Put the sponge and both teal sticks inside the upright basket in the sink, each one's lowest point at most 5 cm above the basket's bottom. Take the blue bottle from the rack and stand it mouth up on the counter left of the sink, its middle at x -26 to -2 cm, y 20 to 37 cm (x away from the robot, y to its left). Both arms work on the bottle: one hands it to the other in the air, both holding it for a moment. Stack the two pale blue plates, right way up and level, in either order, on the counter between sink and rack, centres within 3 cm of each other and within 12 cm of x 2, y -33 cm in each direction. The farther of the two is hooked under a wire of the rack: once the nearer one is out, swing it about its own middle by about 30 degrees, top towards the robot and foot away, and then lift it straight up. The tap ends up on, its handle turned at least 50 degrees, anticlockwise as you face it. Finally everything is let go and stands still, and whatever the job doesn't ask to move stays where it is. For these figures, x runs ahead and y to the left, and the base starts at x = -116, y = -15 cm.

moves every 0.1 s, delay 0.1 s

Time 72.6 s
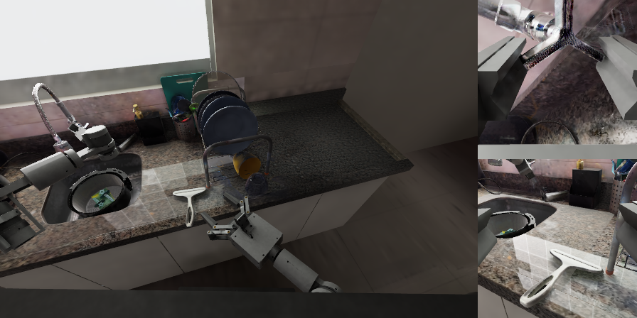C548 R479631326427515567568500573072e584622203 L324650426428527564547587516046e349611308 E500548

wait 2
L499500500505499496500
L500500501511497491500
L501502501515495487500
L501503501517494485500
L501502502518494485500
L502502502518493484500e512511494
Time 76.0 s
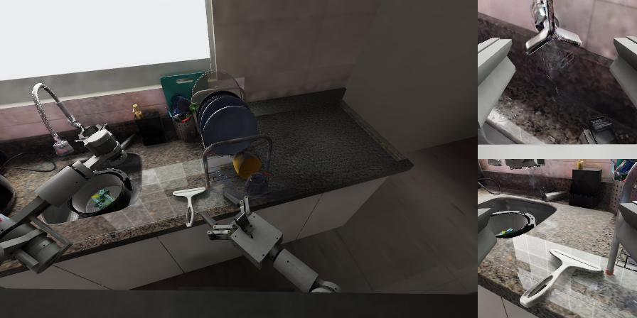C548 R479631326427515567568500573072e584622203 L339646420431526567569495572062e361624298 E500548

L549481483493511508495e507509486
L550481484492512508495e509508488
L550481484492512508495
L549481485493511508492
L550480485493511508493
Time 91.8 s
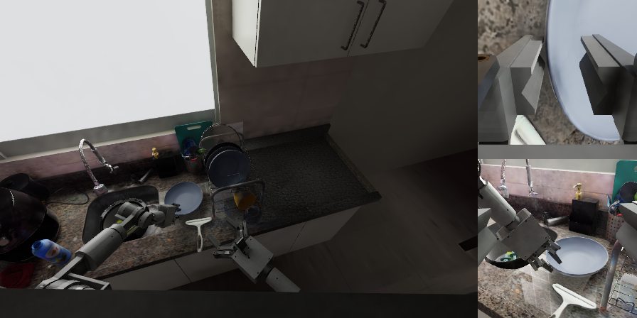C548 R481675323428515568568500573072e598637217 L421749374505585552523448582024e394642264 E500548

L502467486500504504500
L504474492500508507500
L508473499500511509500
L509472503500513511500
L509473504500514512500e494498509
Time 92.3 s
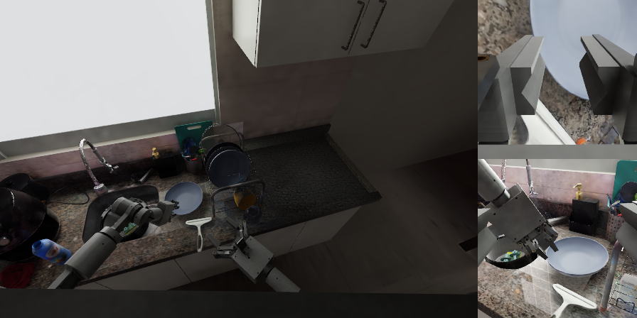C548 R480675323428515567568500573072e598637217 L424734369502586551543453577024e393643258 E500548

L509472505501514512500e494498511
L508472505501513512505
L509473504500513511505
L509473505500514511506
L509473505500513512500
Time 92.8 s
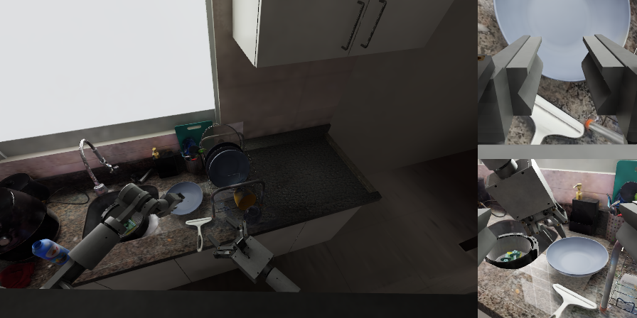C548 R480675323428515567568500573072e598637217 L429719371497585552571465561027e392642263 E500548

L509473504500513512500
L509472506501513511500
L508473505501513511500
L509473505500514512500
L509473505500513512505
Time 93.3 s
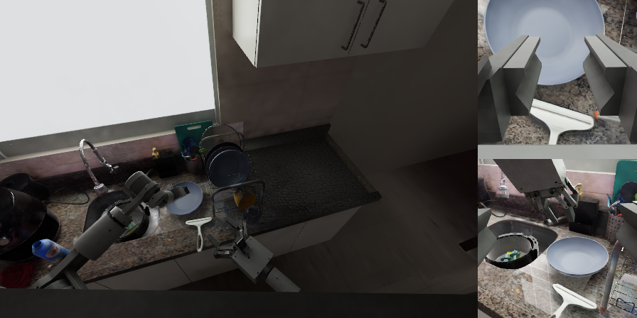C548 R480675323428515567568500573072e598637217 L434705373492583555590483540028e393641270 E500548

L509472505501513511505
L510473505501513511500
L510474505500513512500e510496512
L513475507500513512500e513495512
L516476508500513511500
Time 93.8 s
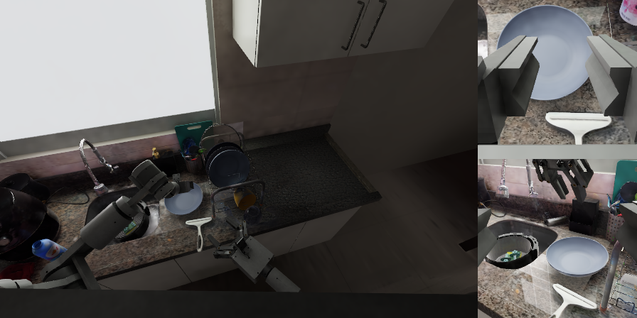C548 R480675323428515567568500573072e598637217 L439692376488580558598502517032e396639278 E500548

L519478509501514511500
L520480510501513511500
L523481512500513512500
L524483513500513511500
L527483514501514511500e519490515
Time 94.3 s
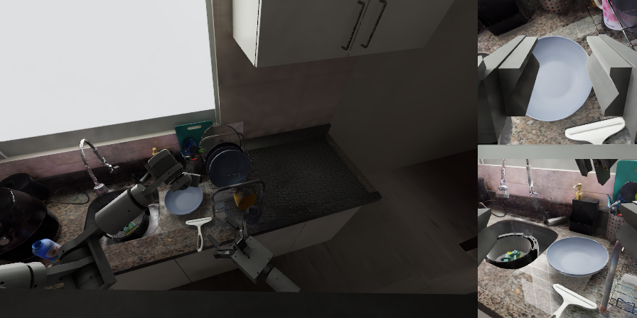C548 R480675323428515567568500573072e598637217 L449681382486577563597524493032e402634288 E500548

L527484514501514512500e520488516
L527485513500513511500
L528485513500513511500
L528484514501514511500
L529484514501514511500
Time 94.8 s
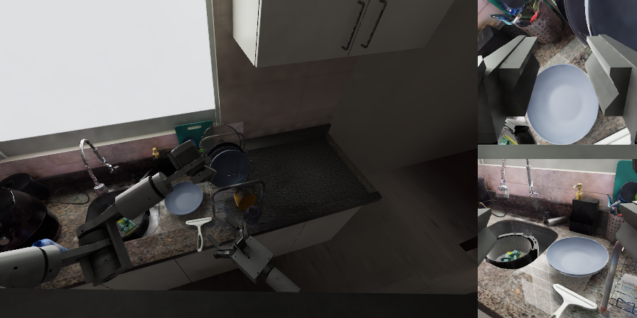C548 R480675323428515567568500573072e598637217 L465673389486573567582546467032e412627299 E500548

L528485514500513512500
L528484514500513512500e515477524
L523489514501511509500e509480521
L517494514501509507500
L507506519500505504500
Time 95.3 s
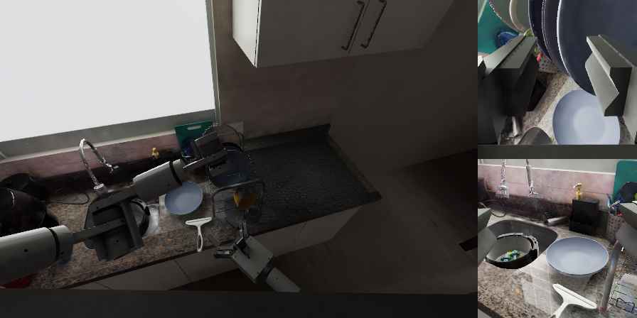C548 R480675323428515567568500573072e598637217 L478668396488570571564560452032e419618307 E500548

L500516522
L499511513
L500502503
hold
hold
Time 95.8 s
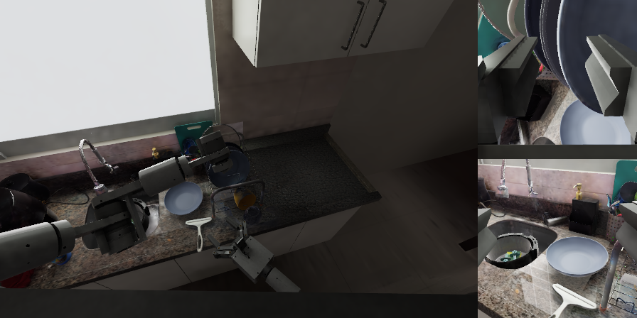C548 R480675323428515567568500573072e598637217 L478673402488569571560562450032e421616310 E500548

L499505507500500500493
L499511515500500499493
L498512516500500499493
L498511513
L498511512
L498511512
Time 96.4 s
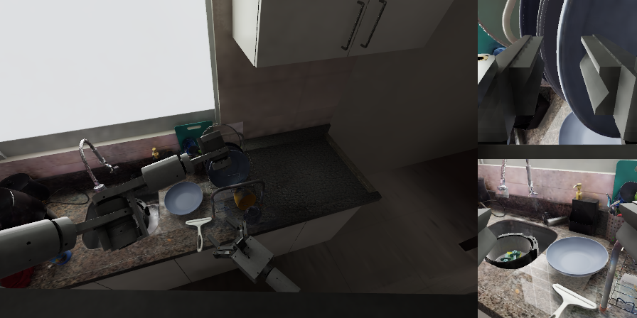C548 R480675323428515567568500573072e598637217 L477679409489569571561561450025e422614311 E500548

L499505507
Le504500497
L500500499500500500475e503501496
L500500499500500500475
L500500500500500500487
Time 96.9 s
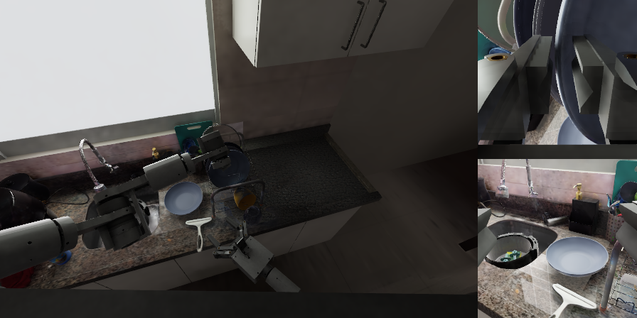C548 R480675323428515567568500573072e598637217 L477681410489570570560561449006e423614311 E500548

L501499500500499499494
L500499500500499500494
L500499500500500500494
hold
hold
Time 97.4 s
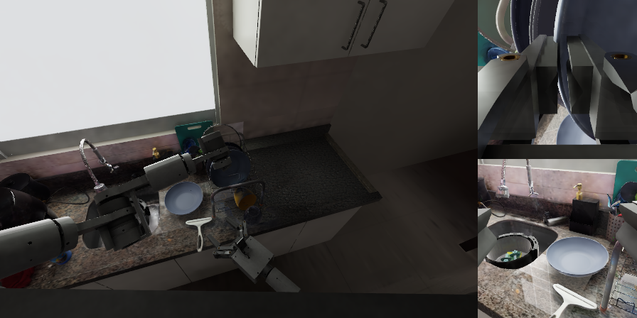C548 R480675323428515567568500573072e598637217 L478681410489570570561561449005e423614311 E500548

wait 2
L502496497505500502495
L503493493509500504495
L503493491510500505495
L503492491510500505495
L503491491510500505495
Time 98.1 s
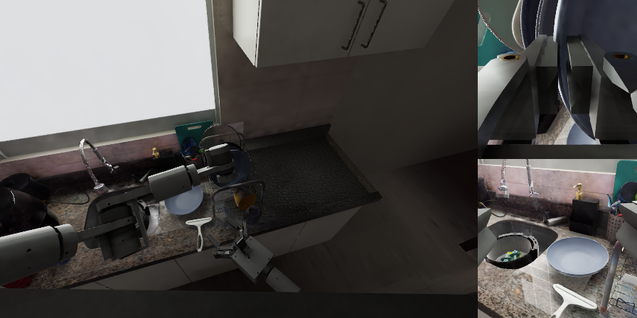C548 R480675323428515567568500573072e598637217 L479678407485559580558571459005e425616306 E500548

L503490491511500505495
L504490491511500505495
L504490491510501505495e507498495
L503489492510501504495e507496498
L503488492511500505495
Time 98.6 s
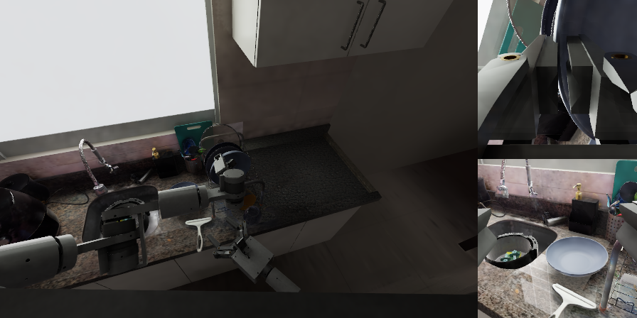C548 R481675323428515568568500573072e598637217 L481675402482543588551581471005e429618301 E500548

L503484493510499504495
L503477494510500503495
L502465496505500502495
L500452499e485493521
L498454500e485490524
